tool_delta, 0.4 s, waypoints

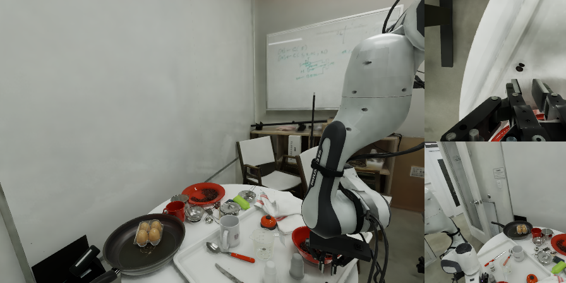R 320 555 515, 1 100 1, -90 1 43, 22. Camera 606, -2 24 97, 100 6 0

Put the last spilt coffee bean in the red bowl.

R509500534500501501499
